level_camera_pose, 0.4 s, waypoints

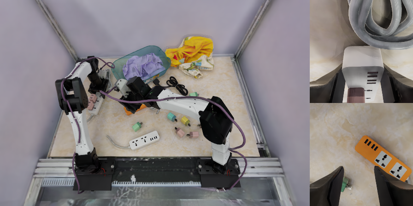R -152 718 398, -67 68 31, 42 1 91, 51. L -374 841 536, 1 100 0, 98 -2 -19, 49. Camera 857, -3 87 49, 100 3 0
R462679349433568531542501591051 L406710384501600500598498481049

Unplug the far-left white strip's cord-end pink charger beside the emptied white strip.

R459680349433567532543501590051 L412706372501600498591500542007
